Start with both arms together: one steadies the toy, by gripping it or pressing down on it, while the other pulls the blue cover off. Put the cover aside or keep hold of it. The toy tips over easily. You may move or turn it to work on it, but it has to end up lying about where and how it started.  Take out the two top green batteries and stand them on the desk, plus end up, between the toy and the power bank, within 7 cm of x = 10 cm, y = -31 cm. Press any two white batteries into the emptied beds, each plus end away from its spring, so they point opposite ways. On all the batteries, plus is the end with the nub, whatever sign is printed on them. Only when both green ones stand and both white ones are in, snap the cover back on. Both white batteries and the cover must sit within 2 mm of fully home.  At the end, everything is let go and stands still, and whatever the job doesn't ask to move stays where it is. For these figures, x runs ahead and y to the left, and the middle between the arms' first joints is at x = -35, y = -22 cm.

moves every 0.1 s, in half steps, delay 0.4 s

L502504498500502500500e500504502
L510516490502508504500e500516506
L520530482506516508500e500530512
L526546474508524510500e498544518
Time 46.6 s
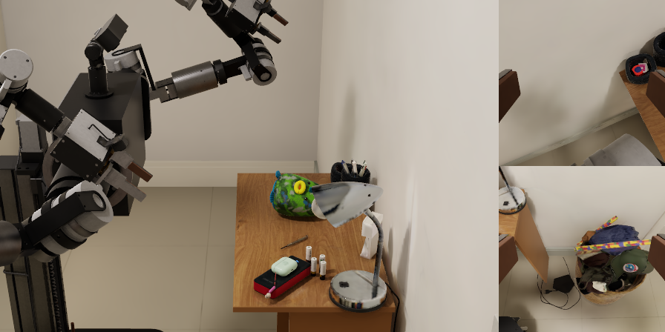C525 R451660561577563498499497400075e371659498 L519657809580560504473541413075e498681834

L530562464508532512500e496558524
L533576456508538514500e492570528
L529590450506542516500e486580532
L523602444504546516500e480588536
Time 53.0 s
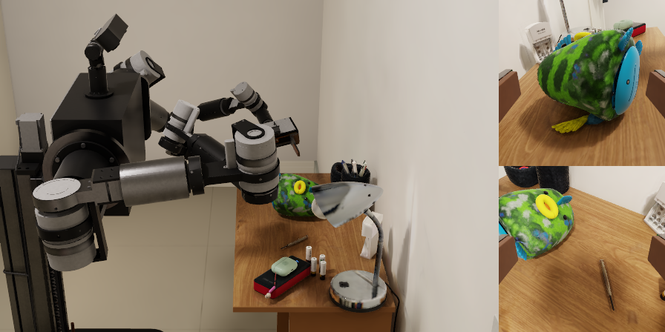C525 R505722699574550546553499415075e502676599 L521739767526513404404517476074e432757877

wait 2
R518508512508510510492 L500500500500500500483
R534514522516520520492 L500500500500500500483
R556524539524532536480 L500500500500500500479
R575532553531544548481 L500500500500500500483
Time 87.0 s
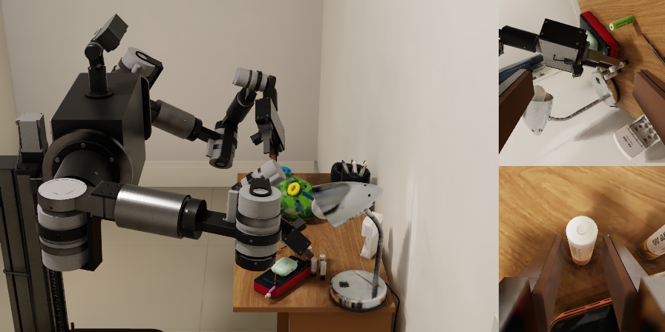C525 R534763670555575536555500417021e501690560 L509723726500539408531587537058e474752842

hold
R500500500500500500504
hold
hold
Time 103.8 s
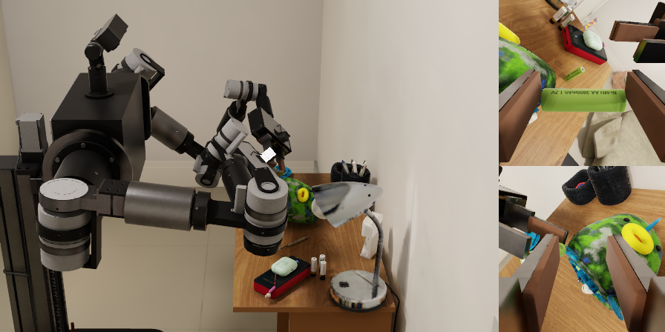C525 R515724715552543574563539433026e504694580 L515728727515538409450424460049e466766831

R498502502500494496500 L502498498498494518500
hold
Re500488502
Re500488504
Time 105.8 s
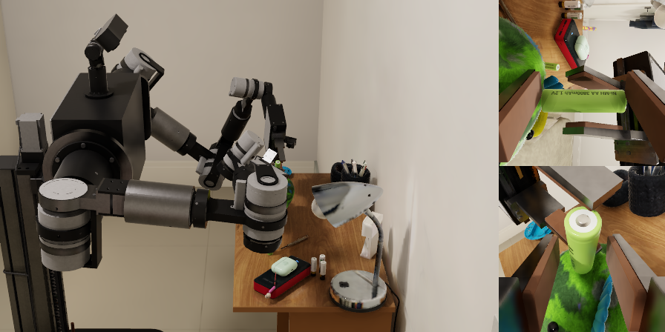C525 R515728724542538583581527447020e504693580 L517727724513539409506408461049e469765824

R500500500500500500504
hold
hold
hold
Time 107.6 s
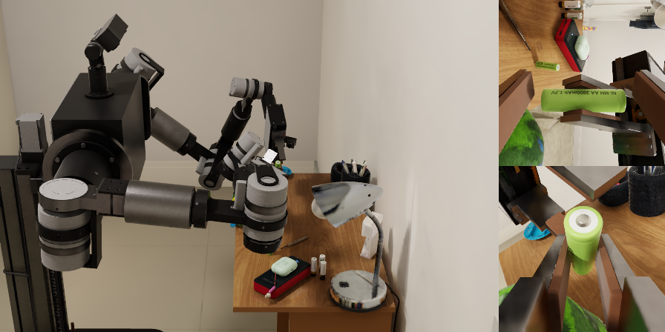C525 R514728723541538583581527447014e504693580 L517727724513539409506408461058e469765824

R495544414480552510500 L500496508
R495544416480554508500e499472580 L500496510
R493546418478554508500e497476584 L498494510
R495546416478552510500 L498494510
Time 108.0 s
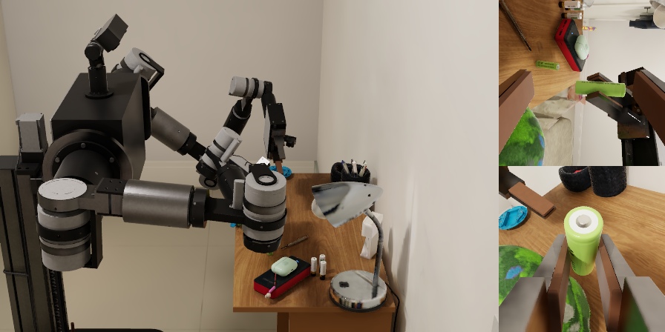C525 R513731707557547568566524429014e504690580 L517726725513539409506408461058e469765825

R495548416480552510500 L500496510
R495552430482546508500 L500496510
R495554444486536506500 L498496508
R496558466492520504500 L498496506
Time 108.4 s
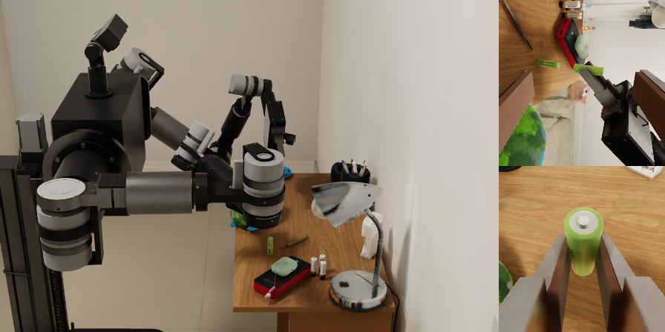C525 R512742686575560529527513405013e504688595 L517726727513539409506408461058e469765826

R498562488496508502500 L500498506
R498554494 L500498504
R498544500 L500498504
R500524500
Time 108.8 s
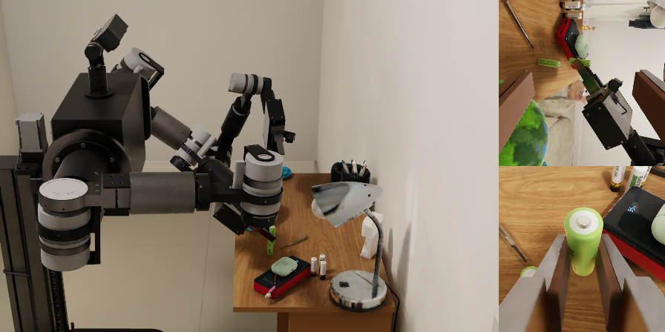C525 R512753672576565497495501400013e502694605 L517725729513539409506408461058e469764827

R500506500 Le500504490
Le500504490
hold
hold
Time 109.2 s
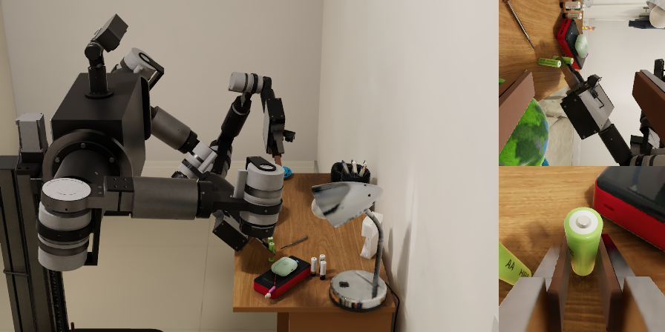C525 R512763670575566494493500400013e502701606 L517725730513539409506408461058e469764827

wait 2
R500502500
R500504500
R500504500
R500504500
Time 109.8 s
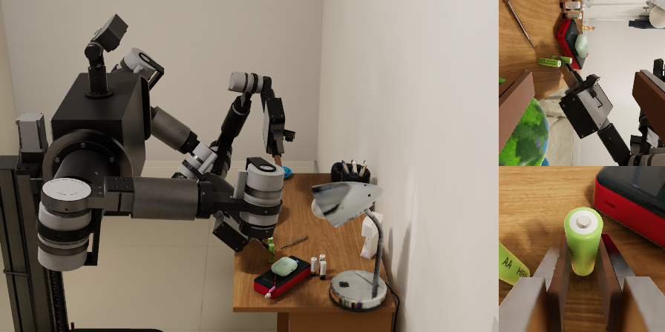C525 R512764670575566494493500400013e502701606 L517724730513539409506408461058e469765826

R500504500
R500504500
R500504500
R500506500
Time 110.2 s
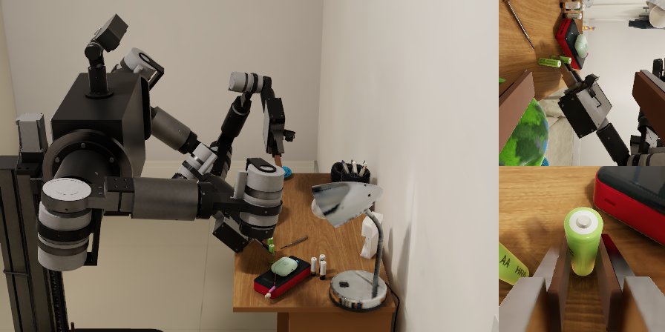C525 R512765670575566494493500400013e502701606 L517724730513539409506408461058e469765826

R500506500
R500500500
hold
hold
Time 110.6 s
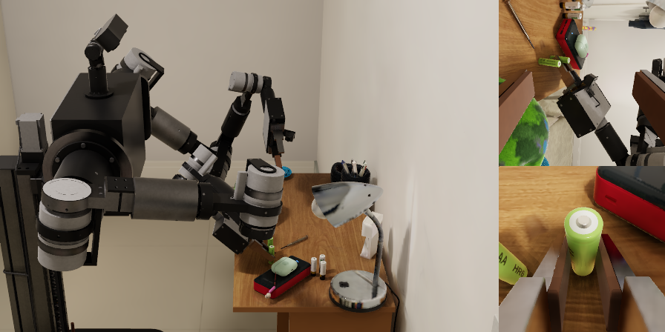C525 R512765671575565494493500400013e502702607 L517724730513539409506408461058e469765826

R500498500
R502496500
hold
hold
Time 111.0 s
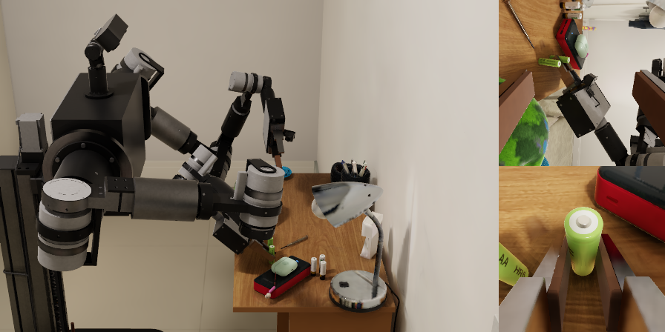C525 R512765671575566494492500400014e502702607 L517724730513539409506408461058e469765826

hold
hold
R500500500500500500514
R500500500500500500508
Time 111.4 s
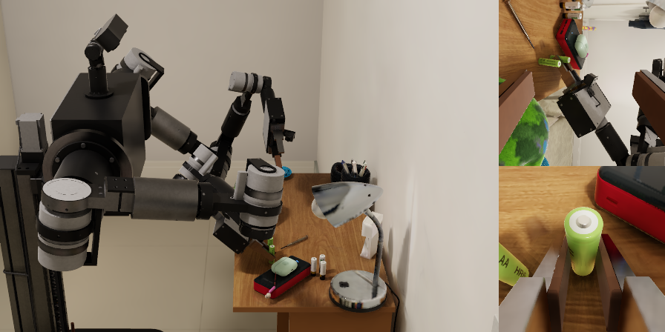C525 R512765671575566494493500400014e502702606 L517724730513539409506408461058e469765826

hold
hold
hold
hold
hold
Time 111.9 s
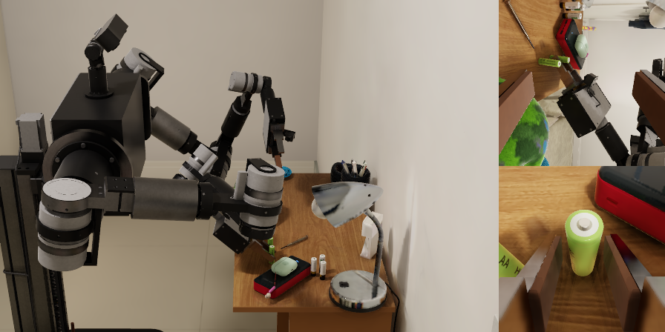C525 R512765671575566494493500400023e502702607 L517724730513539409506408461058e469765826

R486486502
R472474502
R474452504
R482434504
R520442500502524502500
R552454497504548506500
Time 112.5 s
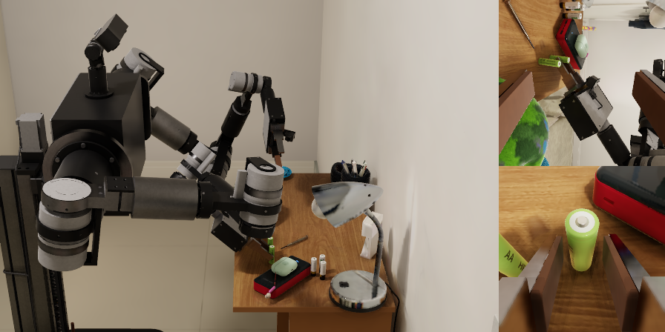C525 R510763671575566494492499400022e502701608 L517724730513539409506408461058e469765826

R564476499506556508500
R570496499506562508500
R570502497506564508500
R570502497506564508500
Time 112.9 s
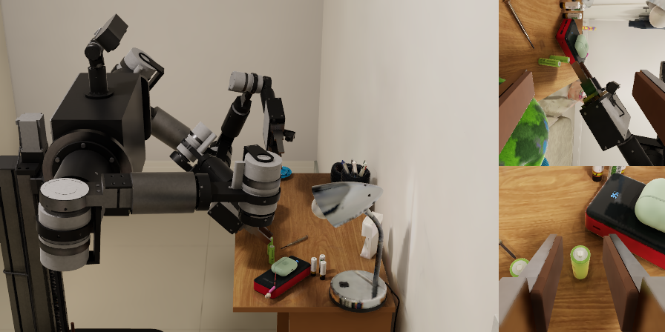C525 R511751670573567484479500402022e501696612 L517724730513539409506408461058e469765826

R566512493506558508500
R562522491506550506500
R536526488502526504500
R510530486
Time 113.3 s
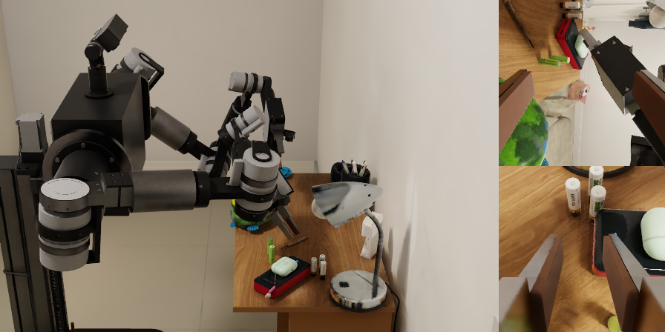C525 R527749670554572456436501423022e499697619 L517724730513539409506408461058e469765826

R504518492
R500504498e500512500
Re500510500
hold
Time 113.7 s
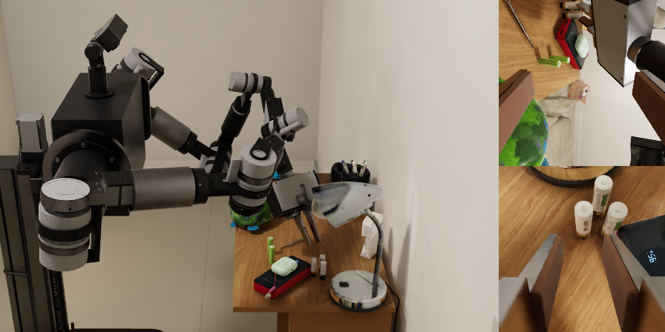C525 R537754667537575446417500444022e496697626 L517724730513539409506408461058e469765826

hold
hold
R496480508500500500504 L500500506
R492462516 L500498514
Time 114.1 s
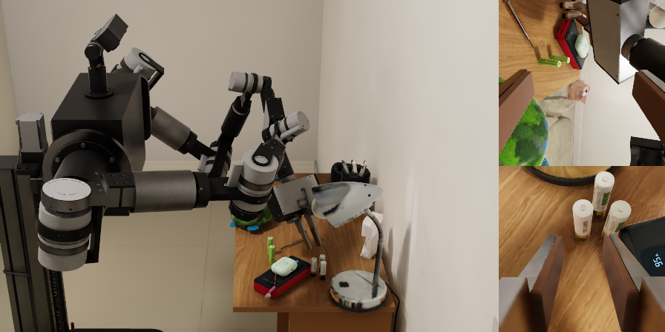C525 R538755667537575446417500444022e496699625 L517724730513539409506408461058e469765826

R482436530500496498508 L502496522
R474414540498490498507 L502494528
R457430556494464498500 L502494536
R441452567490438498500 L502494542
R437464567488432496500 L503492548
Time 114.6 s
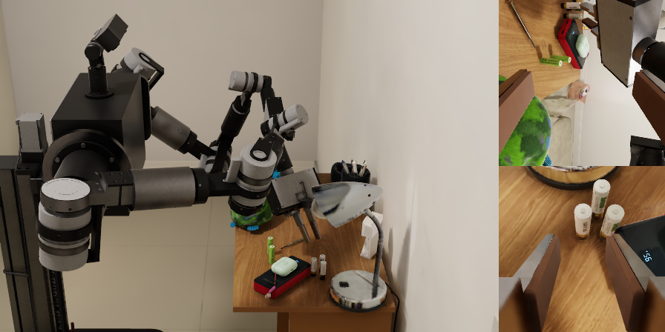C525 R536749669537575446417500444028e495696627 L517724732513539409506408461058e469764828

R437470567488430496500 L503490552
R437472567488428496500 L503490554
R435472565488430496500 L503492556
R433480563488430496500 L503492554
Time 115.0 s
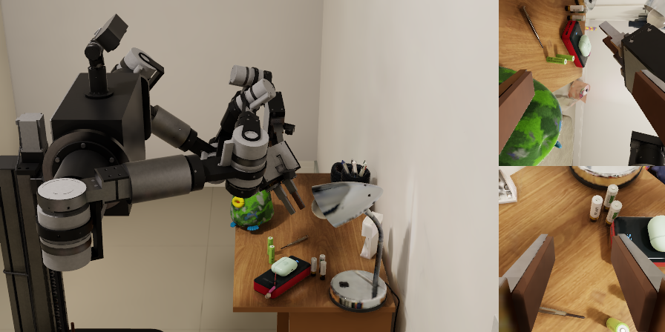C525 R525736682555572457440497420032e494688631 L517723740513539409506408461058e468764833

R431488563488430496500 L503490552
R427498559488430496500 L503492546
R425506555488430496500 L504494540
R427512551488432496500 L502494534
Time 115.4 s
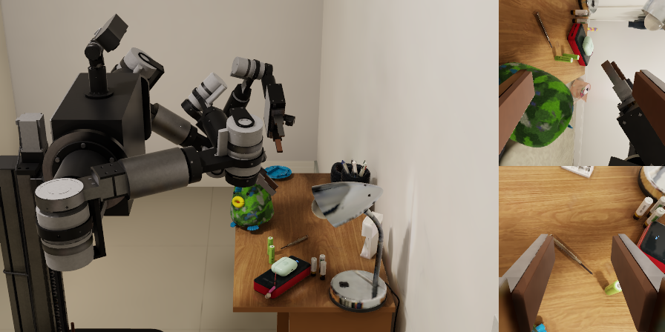C525 R511730697573567487492489401032e493682631 L517721752513539409506408461058e467762840

R427514549490434496500 L502494528
R448512533492454498500 L502496518
R468508520494472498500 L502498512
R484502512498486500500 L500498508e496496514
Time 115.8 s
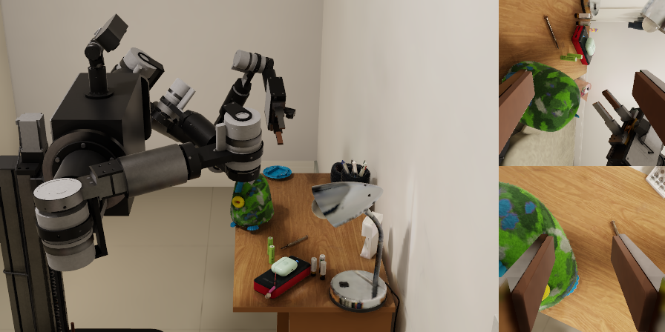C525 R494730711572566522546480413032e493678629 L518719762513539409506408461058e465760845

Le496496512
hold
hold
hold
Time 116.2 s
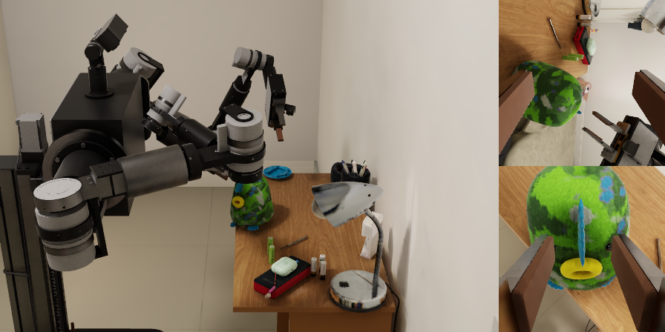C525 R484732718563566541570475433032e495678627 L518719766513539409506408461058e465759848

R506506504506496494500
R512510508512494488500
R516516508516494484495
R516518510518494480495
R516518508518494480500
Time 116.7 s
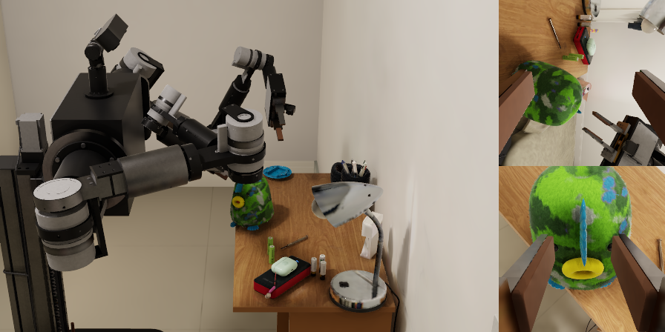C525 R484732718563565542570475434032e495678626 L518719766513539409506408461058e465759849

R518518510520492482500
R514516508516494486500
R510514504510496490500
R504508502506498494472e504528492
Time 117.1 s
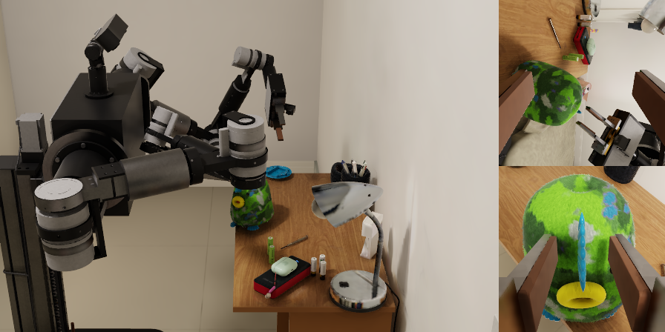C525 R488736721569548554570474434029e496682624 L518719766513539409506408461058e465759849

R500502500502500498472e504522494
R498500502500500502495
R500500500
hold
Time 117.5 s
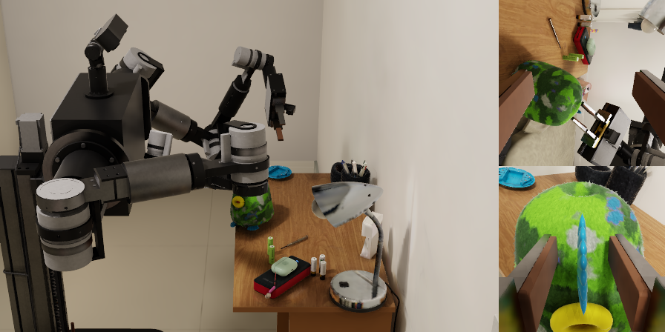C525 R490738722570537561570474434017e497686623 L518719766513539409506408461058e465759849

hold
hold
hold
hold
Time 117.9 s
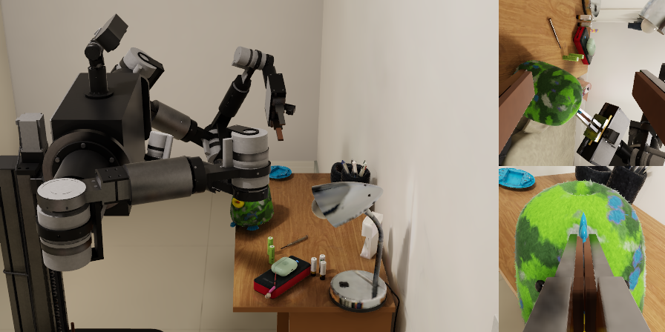C525 R490738722570537561570475434000e498688622 L518719766513539409506408461058e465759849

hold
R514490504498500510500
R526480508498502522500
R536480512498506526500
R538484518498504526500
R538488522498504524500
R540492524498506522500
R538492526500504522500
R536494528498504522500e502516498
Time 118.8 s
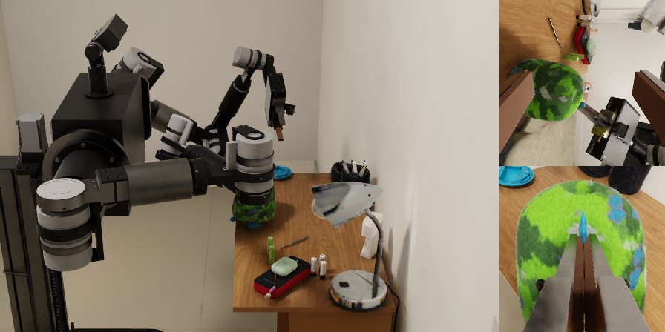C525 R496736725564550559573485433000e500686616 L518719766513539409506408461058e465759849

R536496528498504522500
R532496528500504522500
R536498526498508522500
R536498526498510522500
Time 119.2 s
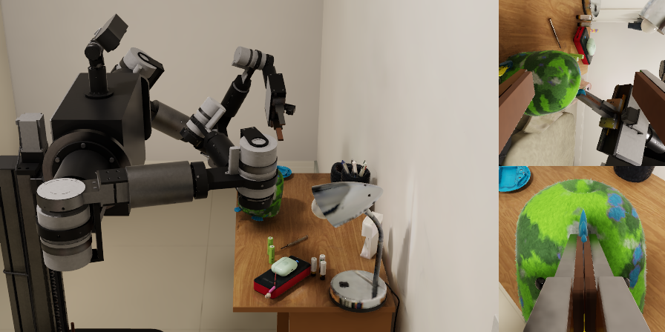C525 R504734731556562556572497431000e500687614 L518719766513539409506408461058e465759849

R536498524500514524500
R536500522500520526500
R536502514502526528500
R534502506502530530500
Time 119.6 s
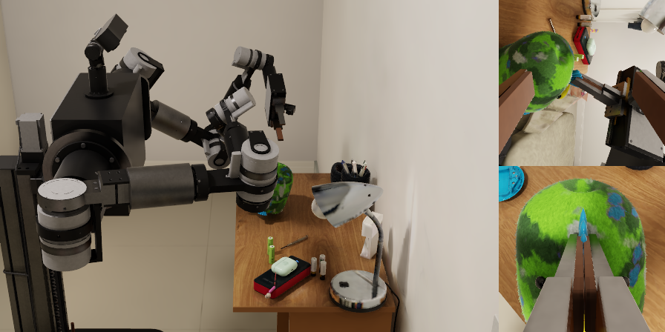C525 R512734736547572552568508427000e499690617 L518719766513539409506408461058e465759849

R530504496504534528500
R528504490506538526500
R528508484508540524500
R528512480510540522500
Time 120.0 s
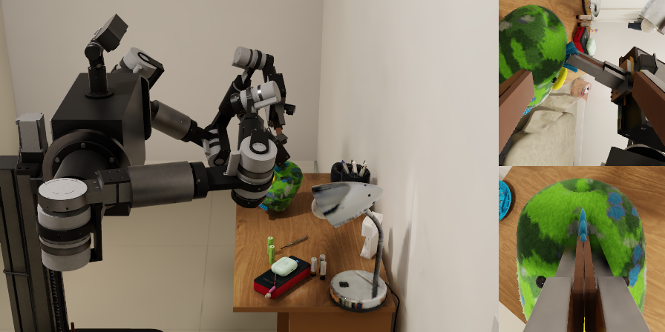C525 R521734740538582543548523415000e497691624 L518719766513539409506408461058e465759849

R526516472512542518500
R524518466514544514500e510504476
R522520464514542512500e512506472
R520522462512540510500
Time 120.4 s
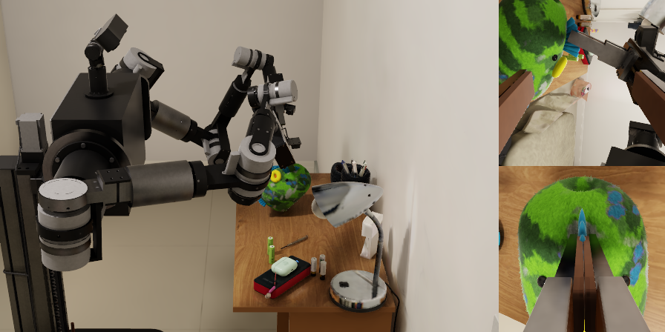C525 R527735737535586538519533408000e496691627 L518719766513539409506408461058e465759849

R516522468510532510500
R512520474510526508500
R510518478510520508500
R510518478510516508500
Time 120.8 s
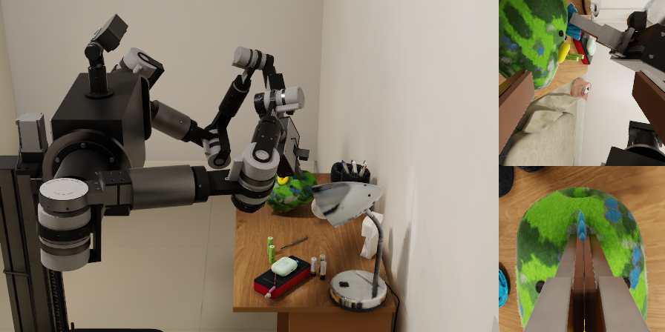C525 R532739730538586535483544412000e498693622 L518719766513539409506408461058e465759849

R510518480508514506500
R512518482508512506500
R512518484510510506500
R512518484508508506500
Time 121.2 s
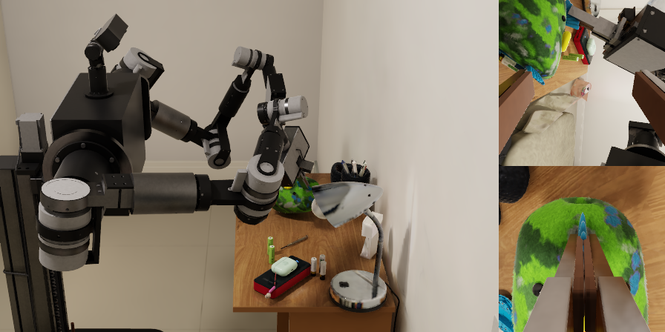C525 R535743724539585535462549422000e500699616 L518719766513539409506408461058e465759849

R506510490504504504500
hold
hold
hold
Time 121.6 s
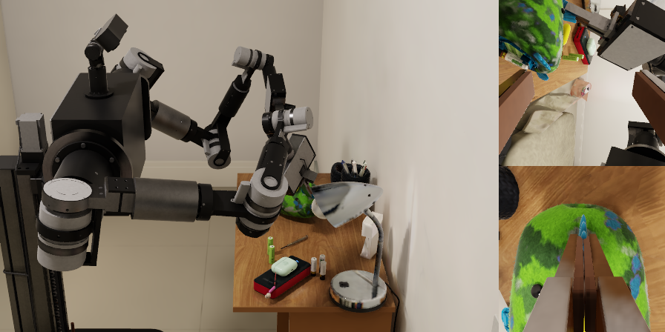C525 R538747721538585537454552428000e501702612 L518719766513539409506408461058e465759849

hold
R500500500500500500520
R500500500500500500520
R500500500500500500507
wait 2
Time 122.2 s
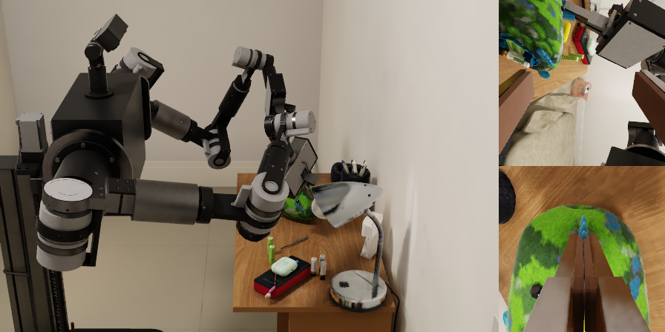C525 R538748720537585538453552429007e501704610 L518719766513539409506408461058e465759849

hold
R492482492
R484462484
R486464462490508498500
R489472442478514498500
R495490422464522498500 L500504482
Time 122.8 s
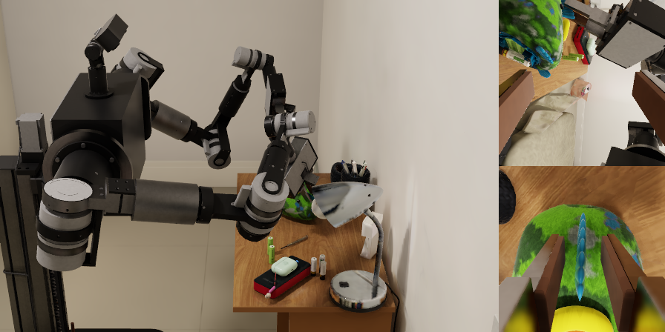C525 R538747720537585537453552429020e501703610 L518719766513539409506408461058e465759849

R503510406454532495500 L498506466
R505514406452534495500 L497510442
R503512406452532497500 L497514422
R503512404452532495500 L493516410
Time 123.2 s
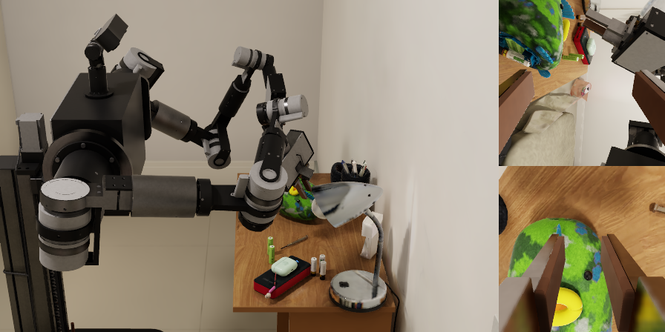C525 R535741706541590517445539426020e501694612 L518719764514539409505408461058e465759847

R503514404452532495500 L493516402
R507530414460528498500 L493514412
R509546424466522498500 L495512422e506506462
R509548454482512498500 L497510444e504504476
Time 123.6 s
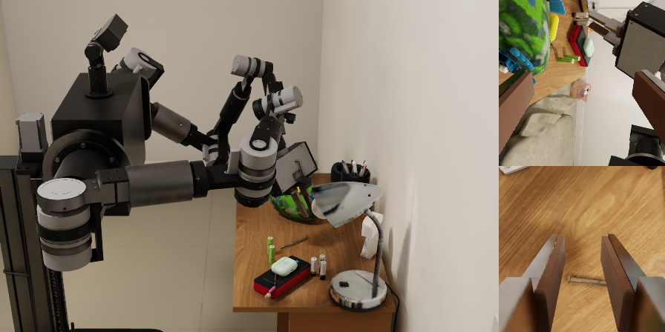C525 R536745683542586472427514433020e498688621 L518722749514539409506408461058e467762840

R508542484 L496508466
R504522492 L498502482
R500504498 L498500496
hold
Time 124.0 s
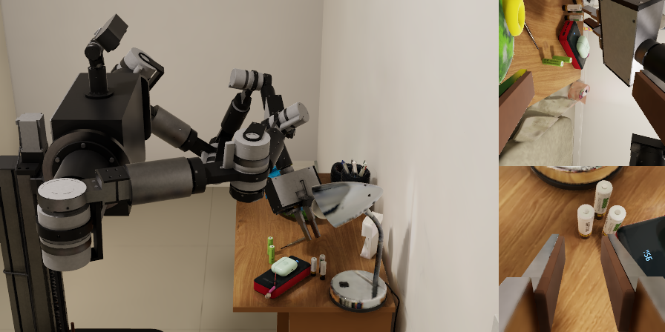C525 R537753668537575445417500444020e496690626 L517724732514539409505408461058e469763831

hold
hold
R504508494
R506514490
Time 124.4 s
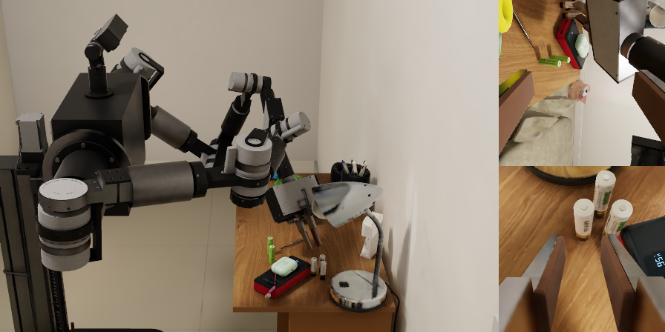C525 R538755667537575445417500445020e496693625 L516724730513539409505408461058e469764829

R506516488
R508516488
R508516488
R508516486
R508516486e504522488
R506516488e504524488
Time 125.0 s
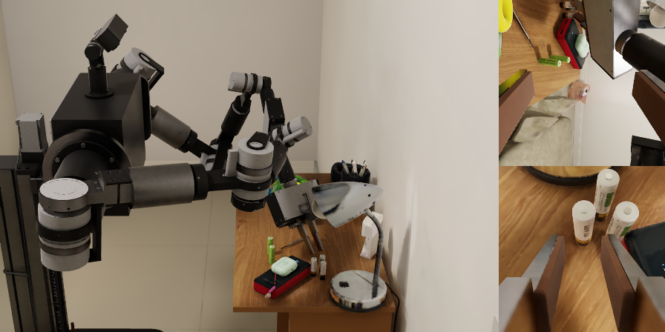C525 R539758665537575445417500445020e497694624 L516725730513539409506408461058e469764829

R506516490
R506514488
R504508494500500502489
R502502498500500502489
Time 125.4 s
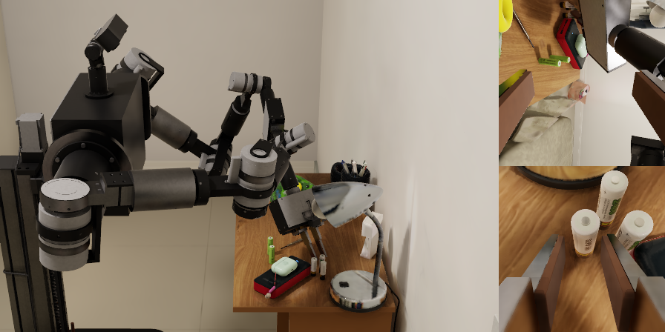C525 R541762662537575445417501445020e498697621 L516725730513539409506408461058e469764829

R500500500500500500495
hold
hold
R498500500500500500504
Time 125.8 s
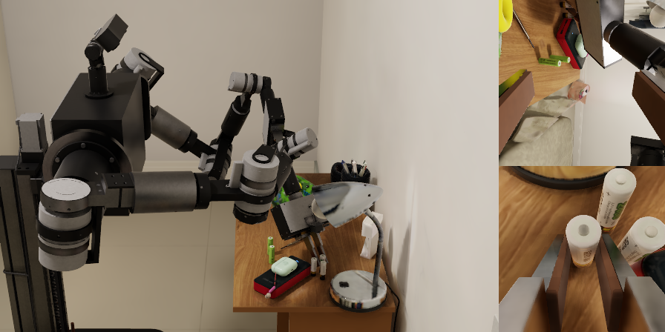C525 R542764660536575445417500445014e498699619 L516725730513539409506408461058e469764829

R498500500
R500502500
hold
R500480500
R500460500
R498432508502492498500
R494410516502484498500
R484428538506464494500
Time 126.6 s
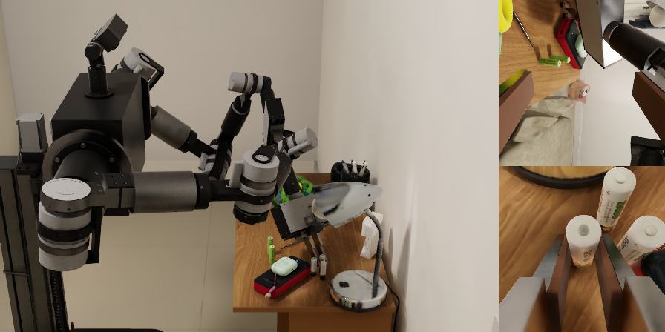C525 R542763660536575445417500445014e498698619 L516725730513539409506408461058e469764829

R473452558510444488500
R469466560510440488500
R469472560510442488500e510494460
R467472558508442488500e508496458
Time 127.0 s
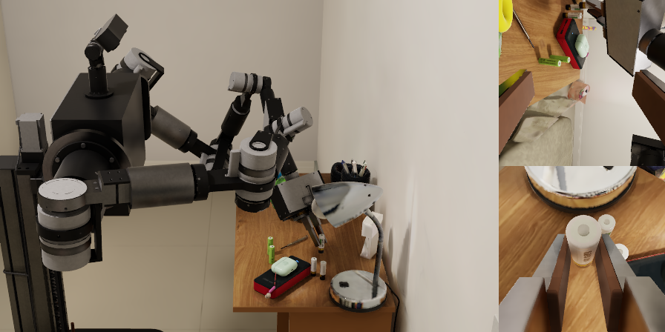C525 R540747665546576454427504432014e500689616 L516725730513539409506408461058e469764829

R467474560508440490500
R467472560510440490500
R467472558510442488500
R467474558510442488500
